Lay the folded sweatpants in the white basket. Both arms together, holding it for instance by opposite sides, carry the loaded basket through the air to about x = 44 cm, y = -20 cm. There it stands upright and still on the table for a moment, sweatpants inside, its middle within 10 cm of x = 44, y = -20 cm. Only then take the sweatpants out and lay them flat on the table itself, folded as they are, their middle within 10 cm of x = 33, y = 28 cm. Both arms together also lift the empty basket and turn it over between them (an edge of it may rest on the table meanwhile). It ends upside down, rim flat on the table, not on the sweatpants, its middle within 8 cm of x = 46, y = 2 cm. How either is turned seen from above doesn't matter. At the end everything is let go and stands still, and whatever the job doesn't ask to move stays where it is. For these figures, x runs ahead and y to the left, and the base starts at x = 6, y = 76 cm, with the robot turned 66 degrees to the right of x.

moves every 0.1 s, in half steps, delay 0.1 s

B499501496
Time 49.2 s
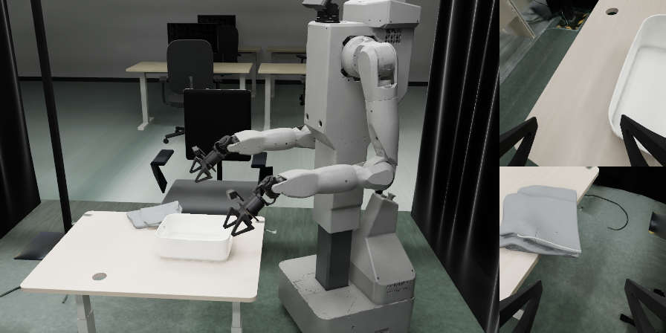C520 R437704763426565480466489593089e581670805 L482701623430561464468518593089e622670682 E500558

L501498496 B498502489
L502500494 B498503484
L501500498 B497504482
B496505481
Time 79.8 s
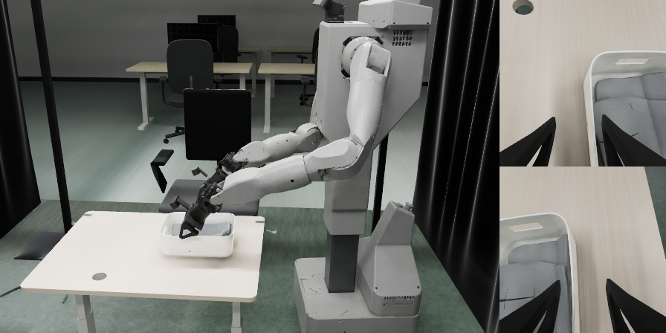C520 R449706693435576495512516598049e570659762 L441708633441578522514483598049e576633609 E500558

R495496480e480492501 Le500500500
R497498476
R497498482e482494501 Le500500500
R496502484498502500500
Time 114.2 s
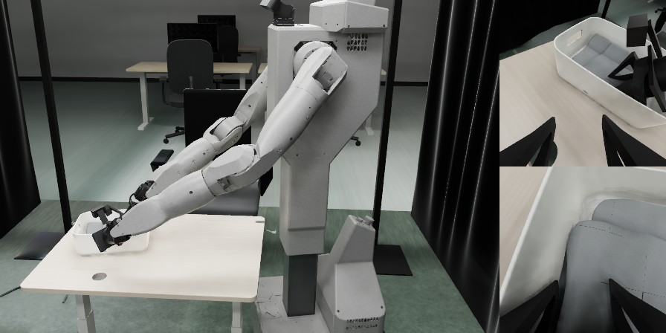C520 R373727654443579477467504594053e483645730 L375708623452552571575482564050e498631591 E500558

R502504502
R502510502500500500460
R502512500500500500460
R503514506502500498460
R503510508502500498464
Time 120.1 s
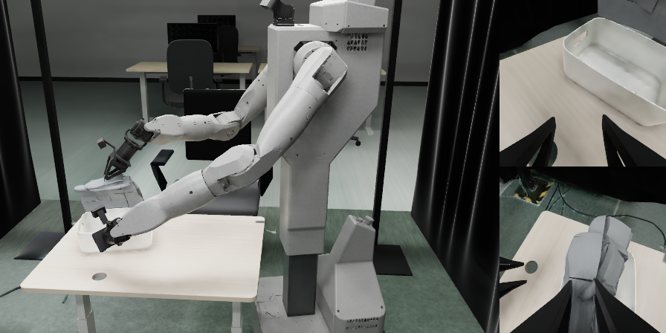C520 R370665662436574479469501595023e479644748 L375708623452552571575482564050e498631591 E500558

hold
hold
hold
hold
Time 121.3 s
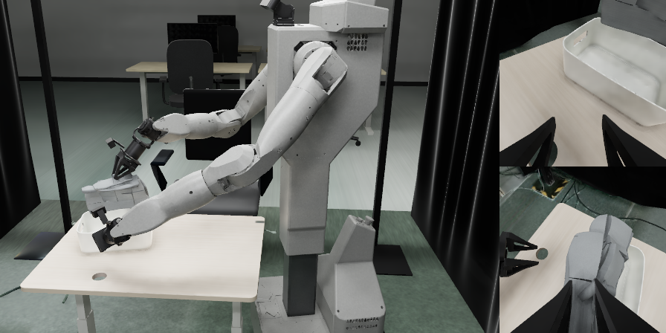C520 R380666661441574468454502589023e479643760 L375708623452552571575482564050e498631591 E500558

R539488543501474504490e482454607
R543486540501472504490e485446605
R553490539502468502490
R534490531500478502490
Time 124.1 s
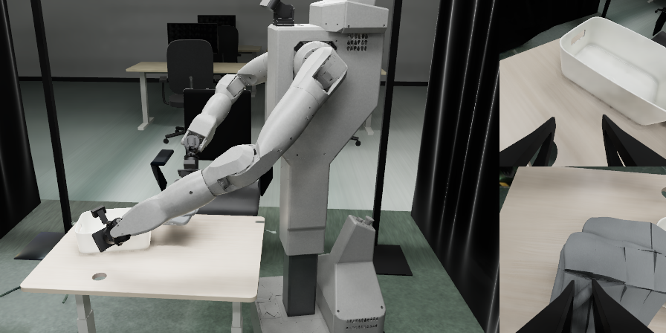C520 R444695687502574433400500498018e485616816 L375708623452552571575482564050e498631591 E500558

R570526503e541528513
R570528501e543530514
R578536504
R578534506
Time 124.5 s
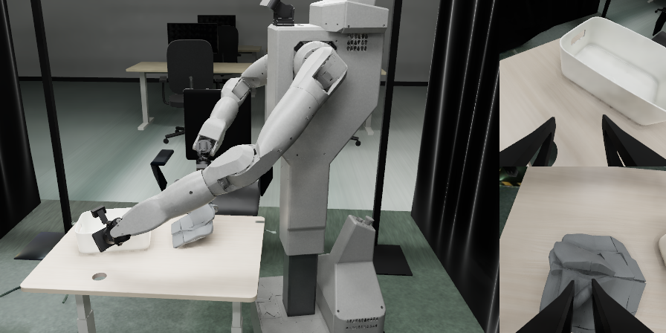C520 R457699687501573432400499497018e491620818 L375708623452552571575482564050e498631591 E500558

R572532505
R570532505
R566530504e541526509
R568534505e544530506
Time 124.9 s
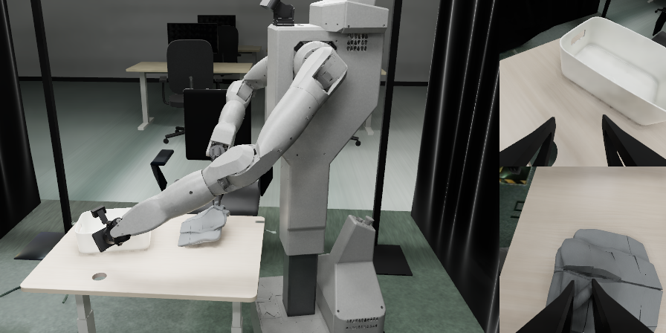C520 R470705687501573432400499498018e497623820 L375708623452552571575482564050e498631591 E500558

R572546505
R566544504
R558546501
R550548502
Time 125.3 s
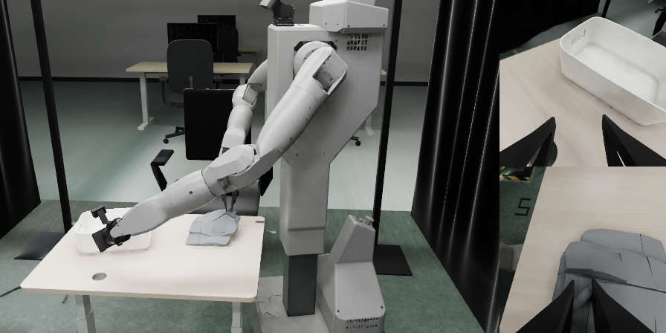C520 R482713689502574433400500498018e503628821 L375708623452552571575482564050e498631591 E500558

R544544500e535530494
R542542501e537528495
R540540501
R532534500
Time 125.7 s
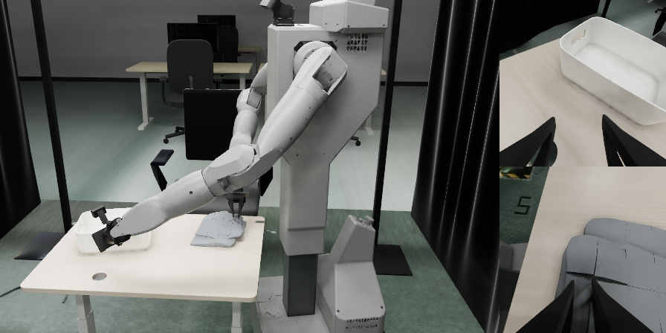C520 R489720688501574432400500498018e508632820 L375708623452552571575482564050e498631591 E500558

R520524501
R516522502
R514522502
R516522502
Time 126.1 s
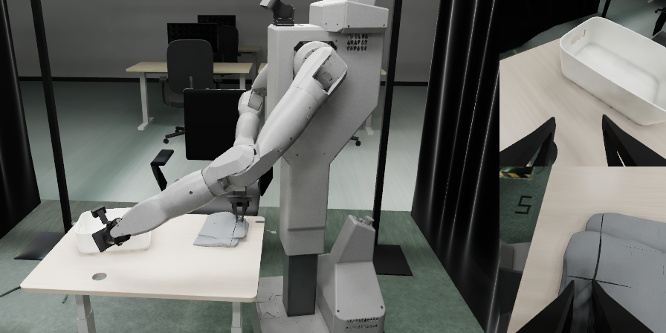C520 R492724688501573432400499498018e510634819 L375708623452552571575482564050e498631591 E500558

R514522504e519514496
R513520506e520512499
R515520506
R515520506
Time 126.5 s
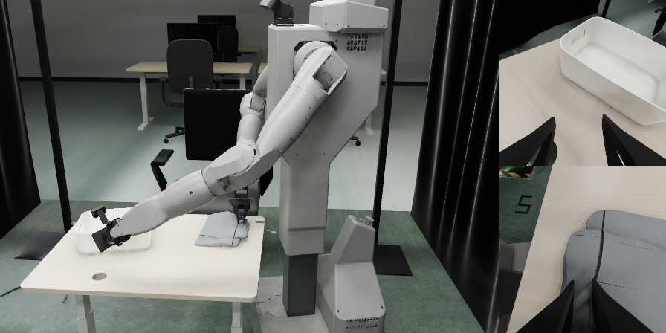C520 R493726688501573432400499498018e512635819 L375708623452552571575482564050e498631591 E500558

R509516505
R507514505
R507510505
R507510505
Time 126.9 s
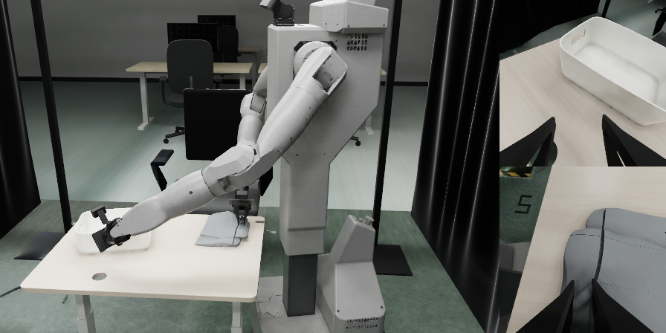C520 R493727688501573432400499498018e513636818 L375708623452552571575482564050e498631591 E500558

R507510505
R507510505
R507508505
R508506503
R505506505
R506506503
R506504503
R506504503
R504504502
R504502502
R504502502
R504502502
hold
R502500500500500498535 L500500500500500500460
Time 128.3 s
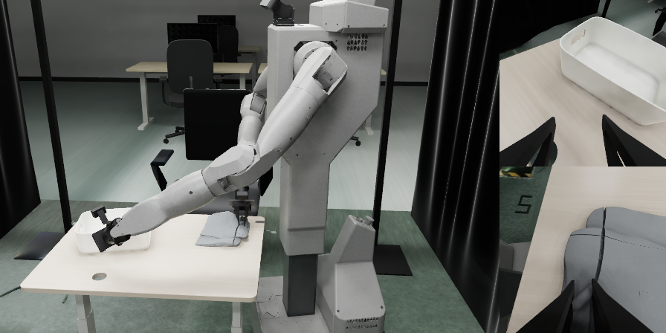C520 R494728688501573432400499498018e513636818 L375708623452552571575482564050e498631591 E500558

R502500500500500498535 L500500500500500500460
R502500500500500500529 L500500500500500500464
R496500501500502502511 L500500500500500500484
R492502503502502502508
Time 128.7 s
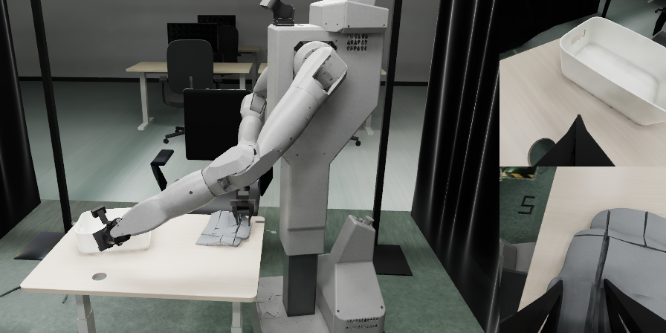C520 R495727687502573431400501497044e513636818 L375708623452552571575482564000e498631591 E500558

R492504503502502502507
R490504503502502502505
R482494498
R482494498
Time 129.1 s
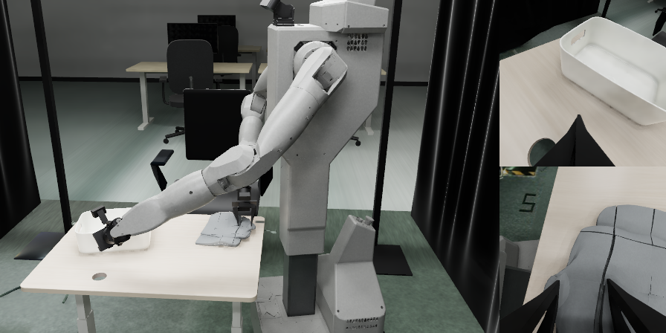C520 R497729688503574432400502497049e513637818 L375708623452552571575482564000e498631591 E500558

R484496498
R488492498
R490488499
R492472499
R492456499
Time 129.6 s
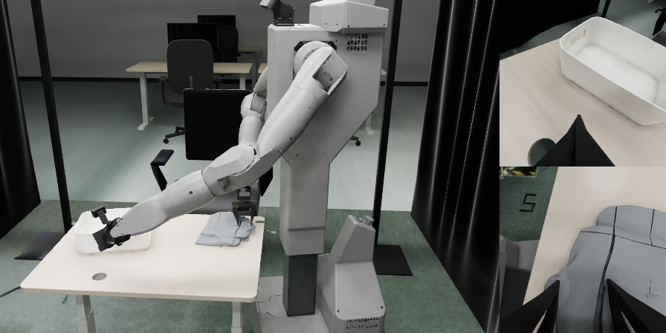C520 R497728688503574433400502497050e513636818 L375708623452552571575482564000e498631591 E500558

R480436501
R469424502
R455422504496502501500
R448428510494504499500
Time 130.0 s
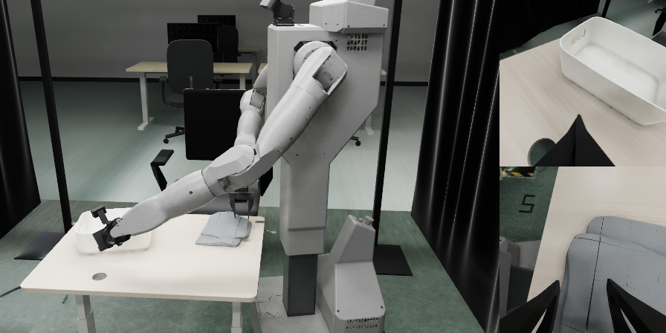C520 R493718690502574433400501498050e512632822 L375708623452552571575482564000e498631591 E500558

R450440512496504499500
R448444513496506499500e500478518
R446444511494506497500e502480518
R448446512492506497500
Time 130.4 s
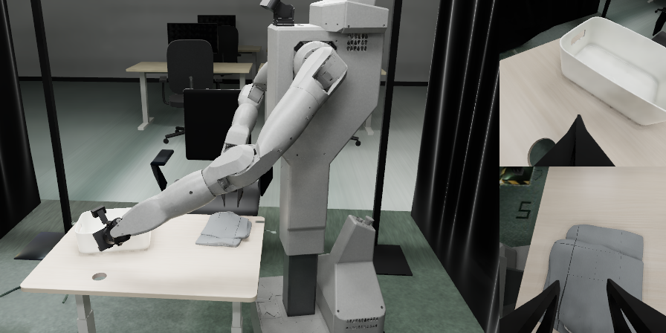C520 R481707692500573431400502502050e510627826 L375708623452552571575482564000e498631591 E500558

R449460518494506497500
R439466516494508497500
R430466515494508499500
R425476517494506499500
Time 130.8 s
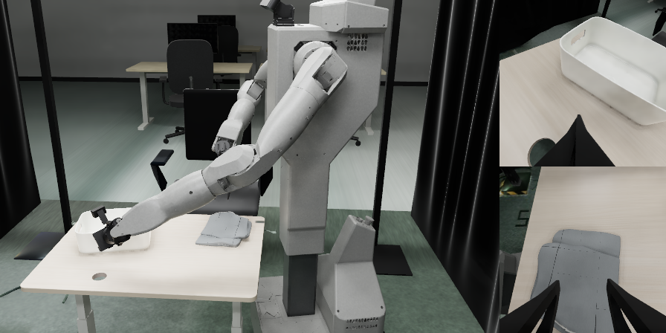C520 R471701696499571429400505507050e510623828 L375708623452552571575482564000e498631591 E500558

R427482519494506497500
R425486519494508497500
R452486510496504499500
R452486510496504501500
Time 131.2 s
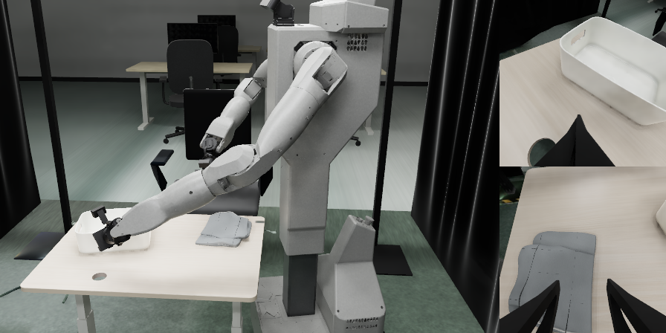C520 R457699701497569428401507512050e507621828 L375708623452552571575482564000e498631591 E500558

R444486511494504499500e497504496
R427486517494508497500e495508491
R448488510496506499500
R461492503494504499500
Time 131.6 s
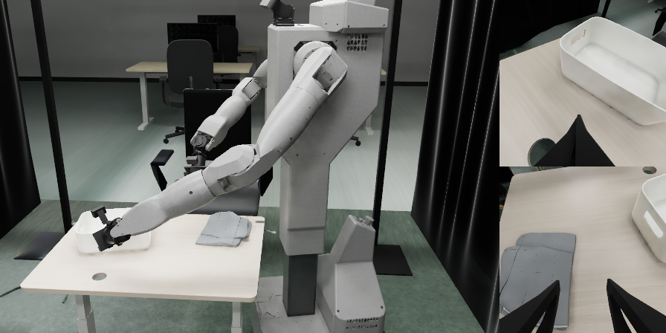C520 R446697705494568427402508516050e506621828 L375708623452552571575482564000e498631591 E500558

R455490504492502497500
R432488513494506497500
R444482509496506501500
R447480505494504501500 L498498502
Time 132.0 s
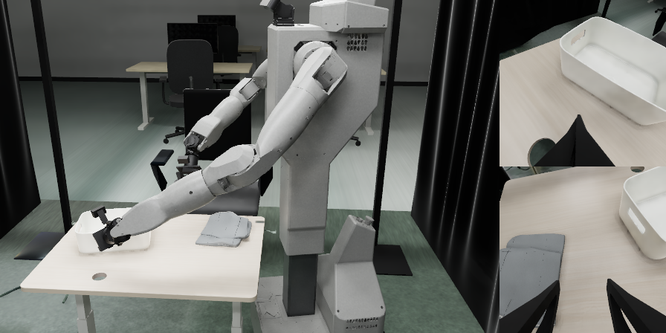C520 R435697708493567426403511519050e504622826 L375708623452552571575482564000e498631591 E500558

R445484505494504497500 L498496502
R430488513494506497500 L496494501
R447484505496504501500 L498496502
R449482506496504501500 L496492503
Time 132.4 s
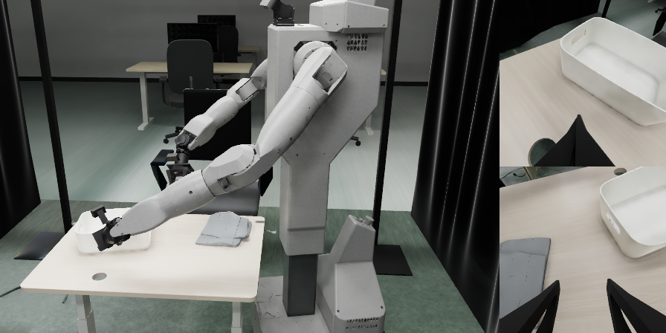C520 R425696712491565425404514523050e501622824 L374708623452553571575482564000e498631591 E500558

R443484507494506499500 L493488505
R428486511492508497500e483516476 L491484509500500498500
R449484506494504499500e490514483 L493486509
R452486500496504501500 L491484509
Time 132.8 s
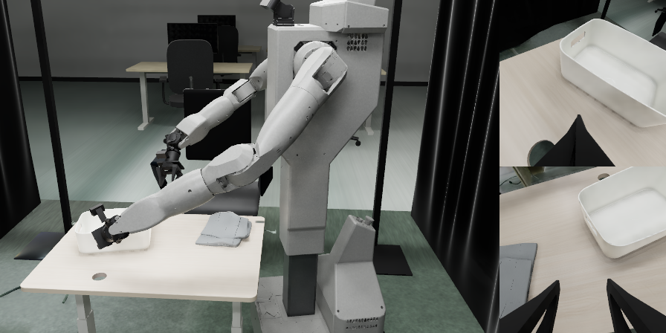C520 R413694715488563423405515527050e498623821 L374706624453553571575481564000e497631591 E500558

R452494500494502497500 L491484509500500498500
R431492505494506497500 L489482509
R420484498494508499500 L487478508
R417480489492508499500 L487476510500500498500
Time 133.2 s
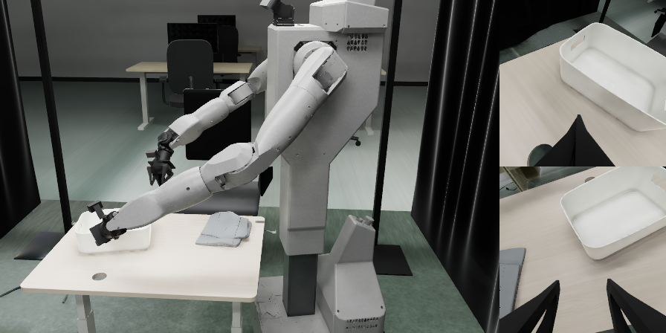C520 R402695718487562423406518530050e494625817 L372703625454554571574480564000e496630591 E500558

R419484484492506499500 L489480509
R424488478494506499500 L487480508
R422488476494506499500 L489480511500500498500
R420486476492506499500e460518434 L489480511
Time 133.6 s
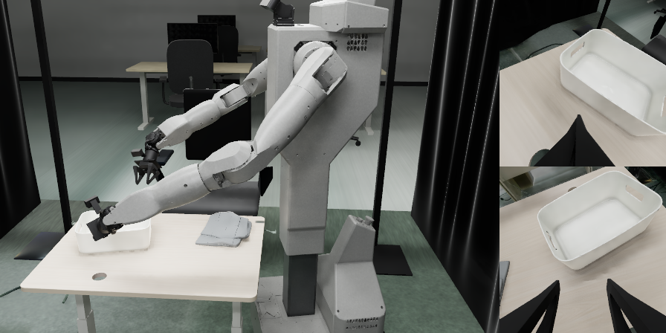C520 R387694717484560422409521535050e487627808 L370700626455555571574478564000e495628590 E500558

R448486477494504501500e474514454 L493484507
R451490476496502501500 L491484507
R446496477494502497500 L491486507500500498500
R421496486496508498500 L489484509
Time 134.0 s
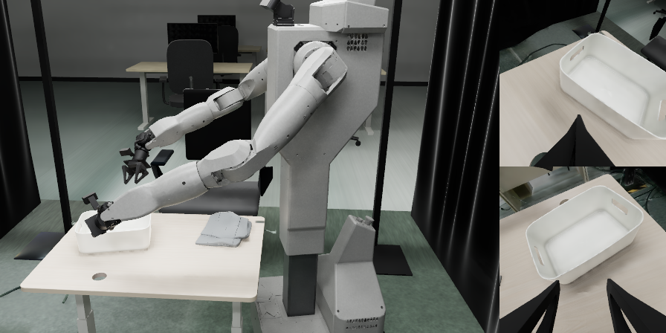C520 R376693715483558420410524537050e481629799 L369697627455555571573477564000e494627590 E500558

R447484475 L491484507
R455480472 L493486509
R459486477496498501500 L495490509500500498500
R453496492 L495490507
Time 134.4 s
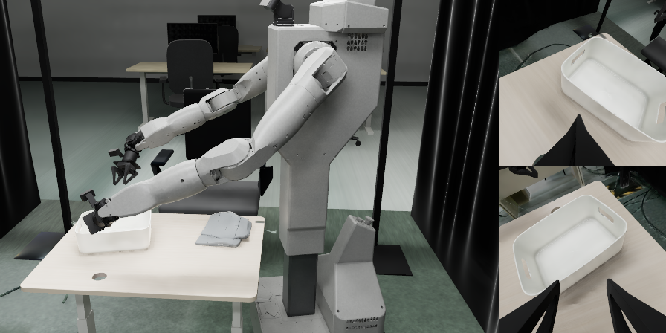C520 R366692713481556420412526539050e474628789 L368695627456556570573477564000e493626590 E500558

R462492485498502502500 L493490509
R470490480 L495490509
R480490481 L495492509
R482492486 L497494508
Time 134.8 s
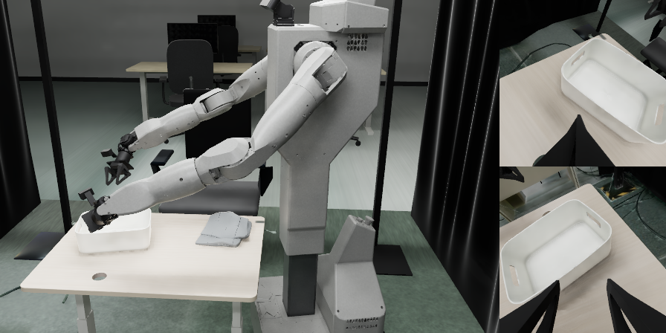C520 R359693713479556420413527541050e469627781 L367694628456556570573476564000e493626590 E500558

R483492488 L497496506
R483494490 L497494508500500498500
R484492486 L497494508
R484492484 L495492507
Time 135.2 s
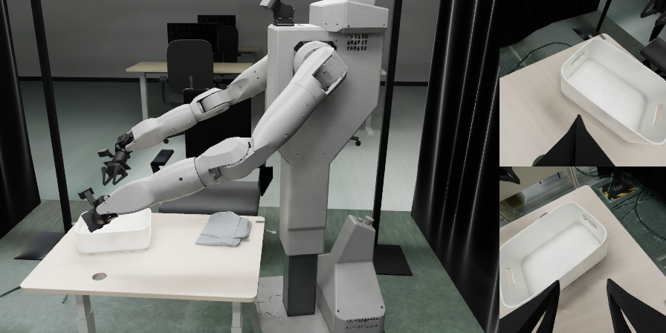C520 R355693713479556420413527541050e467626777 L367693628456556570572476565000e493625590 E500558

R490492485 L497494508
R496490487 L497498508
R499492490 L499500508
R501494492 L499498508
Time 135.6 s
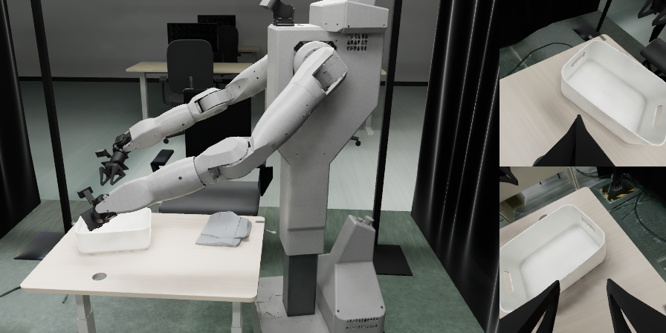C520 R354692712479556420413527541050e465625774 L366692628456556570572476565000e492625590 E500558

R501494492 L499498504
R499494492
R499496494
R499496496
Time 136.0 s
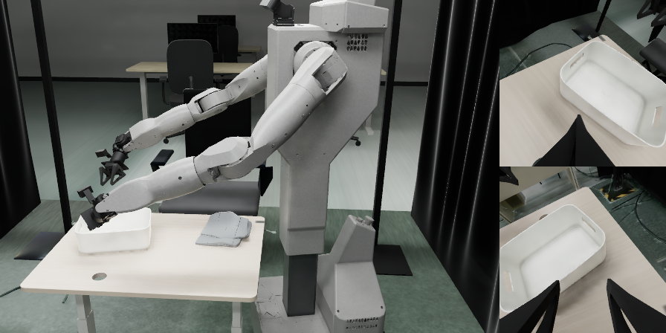C520 R354692711480556420413527541050e465625774 L366692629456556570573476564000e492625591 E500558

R501498496
hold
hold
R500514500e502516500 L500514500e500514502
R500528500e502530502 L500530500e500528502
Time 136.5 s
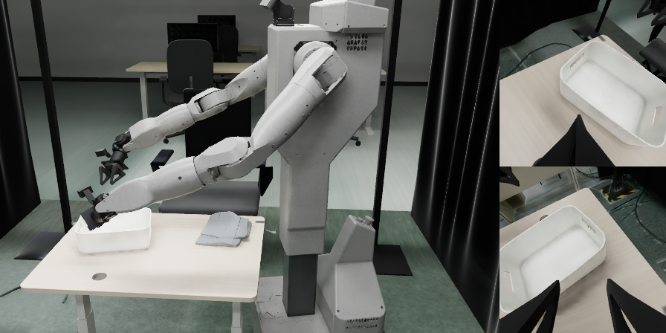C520 R354692711480556420412526540050e465625774 L366692629456556570573476564000e492626591 E500558

R500540498e502542502 L502542500e500540502
R500546498e502546502 L500546500e500546502
R500546500e502548502 L500548500e500546502
R500546500e502548502 L500548502e500546502
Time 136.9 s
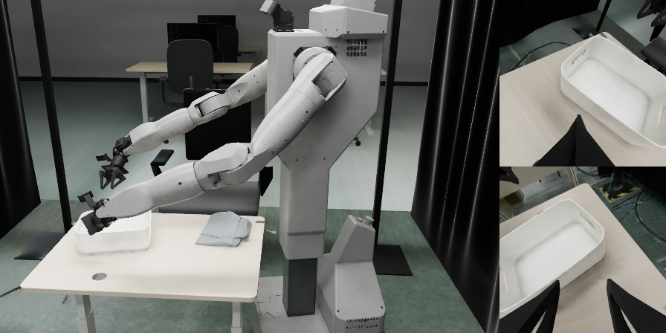C520 R354698711480556420412526540050e465630774 L366698629456556570573476564000e492631590 E500558

R500546500e502548502 L502548500e500546502
R500544500e502546502 L502548500e500546502
R500544500e502546502 L502548500e500546502
R500546500e502546502 L502548500e500546502
